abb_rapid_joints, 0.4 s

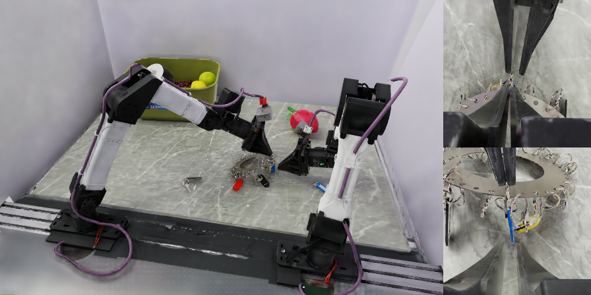R joints -12 108 48 -29 -77 -87, 300 -206 50, 19 96 -23, 98 -20 -3, 10. L joints -45 124 81 13 43 21, 309 -160 94, -4 -93 -36, -100 4 1, 2. Camera -452 -143 705, 77 14 -62, 17 -98 0
T_ROB_R: MoveAbsJ [-11.7,107.5,47.5,-28.9,-77.2,-87.0], vmax, fine, tool0;
T_ROB_R: g_MoveTo 10.0;
T_ROB_L: MoveAbsJ [-45.4,123.8,80.8,12.8,42.7,20.5], vmax, fine, tool0;
T_ROB_L: g_MoveTo 2.4;

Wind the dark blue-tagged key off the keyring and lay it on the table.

T_ROB_R: MoveAbsJ [-10.2,107.0,48.0,-27.5,-77.3,-86.4], vmax, fine, tool0;
T_ROB_R: g_MoveTo 10.7;
T_ROB_L: g_MoveTo 0.0;
